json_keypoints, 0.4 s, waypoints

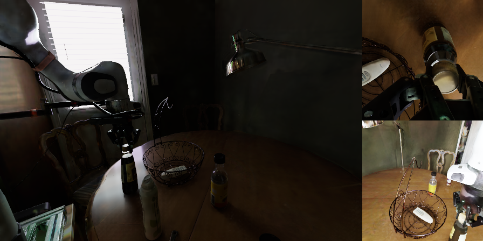R 334 201 190, 0 1 -100, -77 64 0, 33. Camera 233 -406 466, 51 82 -27, 84 -54 -5
{"arm": {"points": [334.0, 200.2, 310.0, 354.6, 183.7, 190.0, 313.6, 218.0, 190.1]}}

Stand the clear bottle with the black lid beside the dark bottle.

{"arm": {"points": [342.3, 188.0, 357.5, 375.5, 157.9, 237.5, 308.7, 216.9, 237.4]}}
